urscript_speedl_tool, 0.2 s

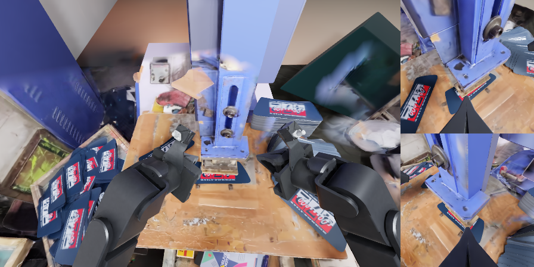R 133 378 197, -54 58 61, 75 1 66, 0. L -20 380 196, 50 58 64, 78 0 -62, 0. Camera 595, -1 81 58, 100 2 0

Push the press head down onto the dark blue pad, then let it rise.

speedl(in_tool([-0.003, 0.001, 0.000, 0.01, 0.00, 0.00]), a=5) # right
rq_move(255) # right
speedl(in_tool([0.001, 0.004, 0.002, 0.00, 0.00, 0.00]), a=5) # left
rq_move(255) # left
